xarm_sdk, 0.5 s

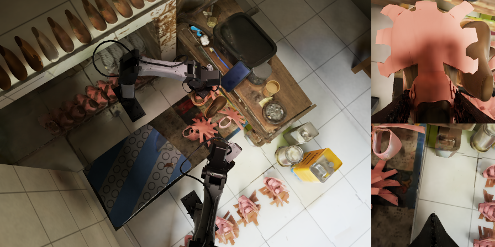R 227 -172 179, 50 11 -86, 21 -98 0, 0. L 322 140 132, 21 -4 -98, 25 -96 10, 44. Camera 16 -180 1311, 13 19 -97, 84 -54 0
right.set_servo_cartesian([226.9, -171.7, 178.8, 179.9, -30.8, 12.3])
right.set_gripper_position(0)
left.set_servo_cartesian([322.1, 140.5, 132.2, 174.4, -11.3, 15.5])
left.set_gripper_position(396)

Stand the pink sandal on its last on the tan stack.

right.set_servo_cartesian([226.9, -171.7, 178.8, 179.9, -30.7, 12.2])
left.set_servo_cartesian([321.2, 140.0, 127.3, 174.3, -11.4, 14.7])
left.set_gripper_position(625)
